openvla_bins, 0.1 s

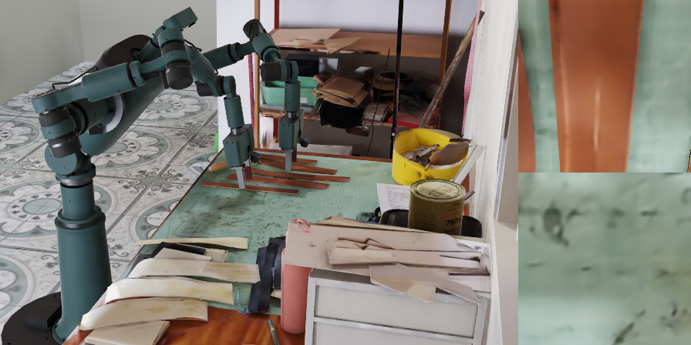R -39 21 2135, 15 93 34, -25 36 -90, 60. L 95 -32 2228, 0 93 37, -25 36 -90, 59. Camera 891, 0 -92 -38

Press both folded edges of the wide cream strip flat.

133 132 113 129 126 130 178 134 123 133 128 128 127 179
